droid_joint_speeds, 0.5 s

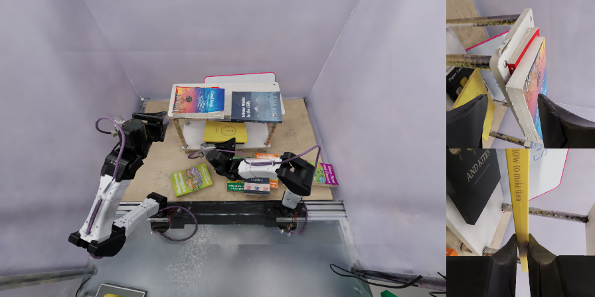R joints 67 98 55 11 66 -60, 301 -44 187, 97 -7 -23, 23 -2 97, 9. L joints -22 47 71 -43 -23 -86, 268 235 392, 95 4 -31, 32 -19 93, 58. Camera -176 -3 952, 49 1 -87, 0 -100 -1

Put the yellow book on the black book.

[-0.22, 0.18, -0.12, 0.55, -0.20, -0.28, 1.00, -0.67, 0.22, 0.16, 0.03, -0.53, -0.23, 0.15]
